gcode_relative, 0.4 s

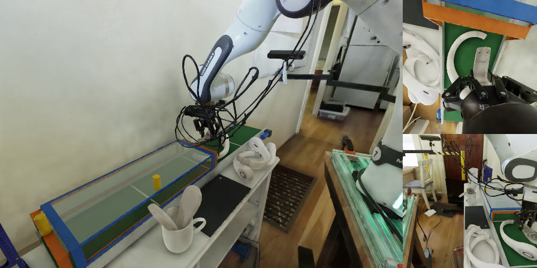R 603 -245 96, -2 -7 -100, 99 -12 -1, 44. Camera 318 571 514, 33 -85 -42, -93 -36 0

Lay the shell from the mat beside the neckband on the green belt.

G91 G1 X-0.2 Y-0.3 Z0.2 A0.0 B0.0 C0.0 S4.2
